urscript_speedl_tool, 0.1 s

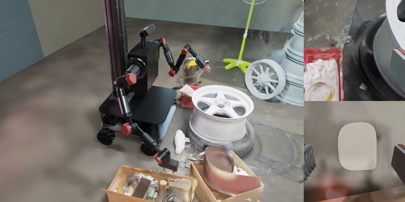R 128 1390 1117, 10 96 26, 92 0 -38, 65. L 531 964 1925, 70 68 -21, -28 -1 -96, 70. Base. Camera 1467, 0 56 83, 100 0 0

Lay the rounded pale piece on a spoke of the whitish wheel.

speedl(in_tool([-0.018, 0.005, 0.091, 0.08, -0.13, -0.13]), a=5) # right
rq_move(24) # right
speedl(in_tool([0.000, 0.000, 0.000, 0.00, 0.00, 0.00]), a=5) # left
rq_move(0) # left
set_base([0.000, 0.000, 0.00])
